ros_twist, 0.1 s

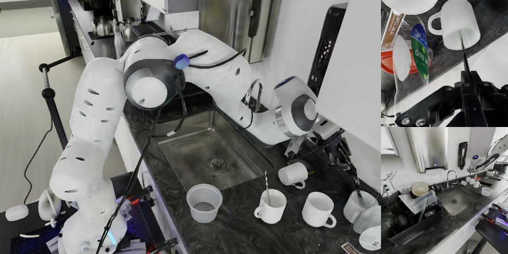R 717 -302 200, 44 -57 -70, 84 53 10, 4. Camera 22 -614 780, 36 73 -59, 90 -44 0

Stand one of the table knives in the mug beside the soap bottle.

twist: {linear: {x: 0.000, y: 0.000, z: 0.000}, angular: {x: 0.00, y: 0.00, z: 0.00}}
gripper: {position: 0.000}
